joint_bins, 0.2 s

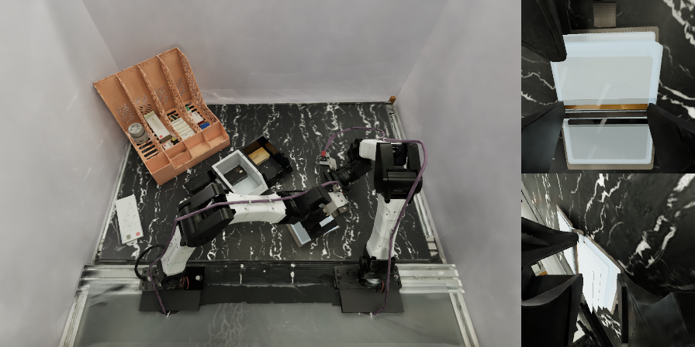R joints -2 122 73 -66 -48 -40, 256 -203 27, -27 75 -61, 32 -52 -79, 36. L joints -68 119 80 -13 -1 -1, 185 -157 29, 25 -56 -79, -91 -40 0, 84. Camera -182 10 962, 51 1 -86, 0 -100 -2

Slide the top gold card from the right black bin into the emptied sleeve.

127 129 131 120 128 123 106 128 127 127 130 128 128 221
